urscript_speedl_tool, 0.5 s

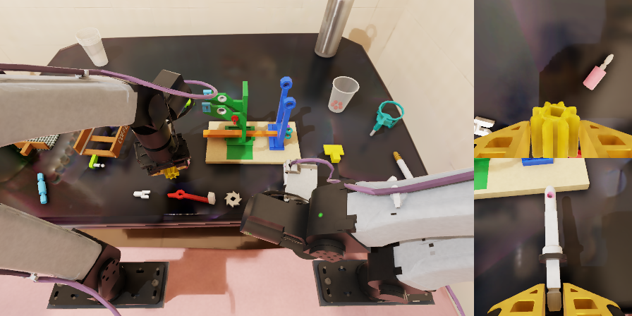R 113 502 243, 4 70 71, 100 2 -7, 8. L -153 496 319, -4 99 16, 95 -1 30, 30. Camera 547, 0 82 57, 100 0 0

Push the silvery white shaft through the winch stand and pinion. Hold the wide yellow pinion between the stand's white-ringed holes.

speedl(in_tool([0.000, 0.000, 0.001, 0.00, 0.00, 0.00]), a=5) # right
rq_move(255) # right
speedl(in_tool([0.000, -0.001, 0.002, 0.00, 0.00, 0.00]), a=5) # left
rq_move(255) # left
